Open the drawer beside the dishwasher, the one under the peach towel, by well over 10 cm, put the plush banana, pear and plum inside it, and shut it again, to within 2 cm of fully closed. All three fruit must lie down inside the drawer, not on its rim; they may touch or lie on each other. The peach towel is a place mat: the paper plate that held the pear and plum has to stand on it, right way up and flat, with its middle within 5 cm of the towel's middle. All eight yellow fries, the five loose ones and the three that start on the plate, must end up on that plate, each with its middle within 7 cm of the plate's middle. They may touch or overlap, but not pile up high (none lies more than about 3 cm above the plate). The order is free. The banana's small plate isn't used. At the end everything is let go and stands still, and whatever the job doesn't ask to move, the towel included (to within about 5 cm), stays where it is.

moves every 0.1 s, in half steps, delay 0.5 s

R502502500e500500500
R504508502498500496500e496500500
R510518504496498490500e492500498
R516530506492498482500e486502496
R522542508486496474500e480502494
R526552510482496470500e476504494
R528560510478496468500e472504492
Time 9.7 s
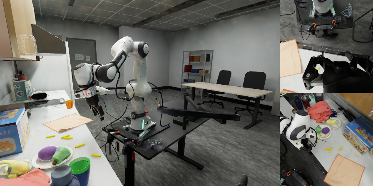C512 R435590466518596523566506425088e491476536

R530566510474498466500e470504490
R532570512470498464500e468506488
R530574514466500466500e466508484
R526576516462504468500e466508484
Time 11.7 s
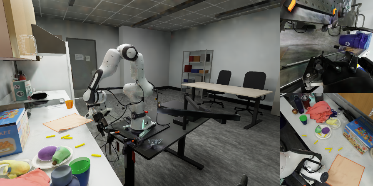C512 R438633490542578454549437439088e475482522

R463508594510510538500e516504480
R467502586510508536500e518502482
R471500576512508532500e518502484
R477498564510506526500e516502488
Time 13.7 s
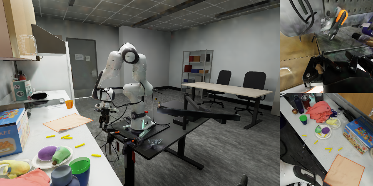C512 R422639526491589454561469427088e480484514

R486506538512540490500e507522450
R481510556516554488500e509536426
R477512572520566486500e511550402
R475512584522576486500e511566382
R473512598524584488500e512582370
R473510608524590490500e510598362
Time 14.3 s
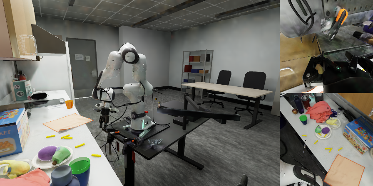C512 R421639527489589455556469423088e480484513

R473506616522594494500e508610362
R472502622520596498500e504622366
R472498626518596504500e502630374
R474494626516594508500e497636384
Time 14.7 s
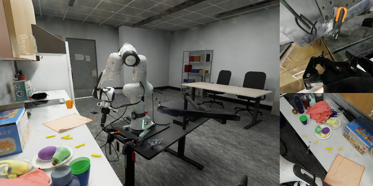C512 R417640537478592468521473406088e482489503

R478492622512588510500e493638396
R483490614510580512500e491634410
R485488604508570514500e489626426
R487490588506560514500e489614440
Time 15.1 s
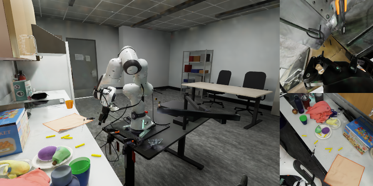C512 R412639552468594488476480405088e483501488

R491494572504548512500e489598452
R495500552502534506500e488578466
R500504534500520502500e486556478
R500510520498512500500
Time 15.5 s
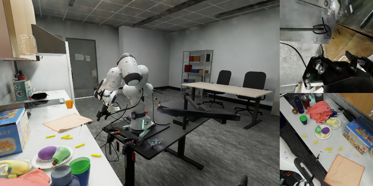C512 R410636566460591506444480420088e484513478

R500512510496506498500
R502516506496504498500
R504516504496504496500
R504516504496504496500
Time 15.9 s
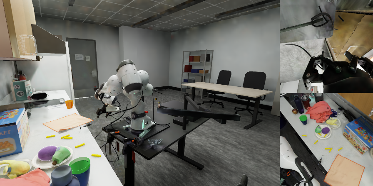C512 R408634575456588517429478433088e484523472

R504514506
R500510506
R498504504
R494502500
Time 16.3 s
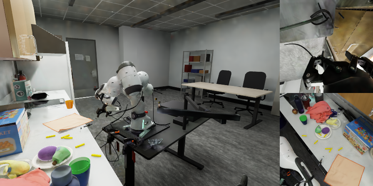C512 R408633576455588518428477435088e484526471

R496500496
R498500496
hold
hold
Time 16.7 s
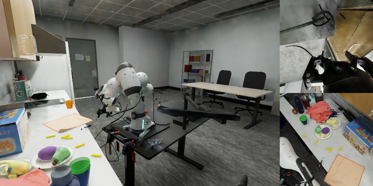C512 R409635577457588518426477437088e482527470

hold
hold
R474510494496504508500
R446522487490508516500
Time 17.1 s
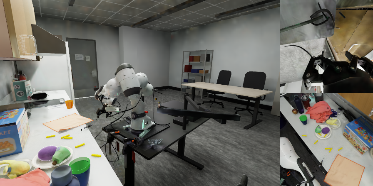C512 R408635577457588518426477437088e482528470

R434528487490510520500
R422536489488512524500
R414538491486514526500e430524513
R408538491486514528500e428528513
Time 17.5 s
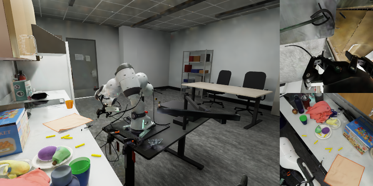C512 R408635577457589518426477436088e481528470

R404540493486514528500
R404538493486512528500
R410536495488510526500
R430528497492508522500
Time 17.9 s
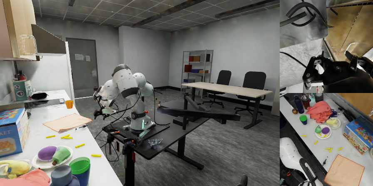C512 R398640573449585515425465443088e475531471

R442524499494502516500
R452522499494498512500
R456518501494496510500
R466514504494498510500
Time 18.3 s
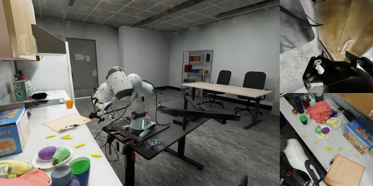C512 R385646571440579512426452453088e467534473

R472512506496498508500
R476510504496496508500
R476510502496496508500e472500516
R476510502496496508500e470496518
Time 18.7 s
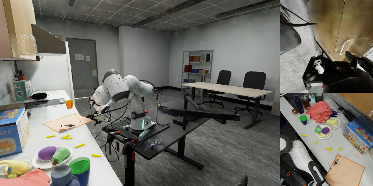C512 R378649570436577509428446456088e461538474

R476510502496496508500
R476508502496496508500
R482504502498496506500
R488502500500496506500
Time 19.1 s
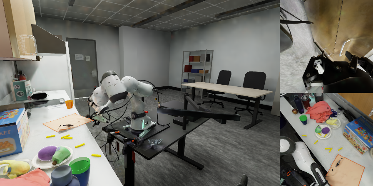C512 R375651570435576507429443457088e458540475

R492500500502496506500
R496500498502496504500
R496498500502496504500e492490508
R496498500502496504500
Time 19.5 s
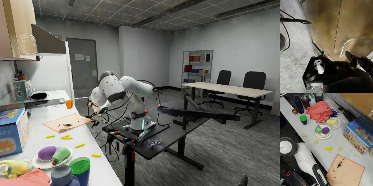C512 R372653570434575504430441459088e455540477

R496498500
hold
hold
R500498496
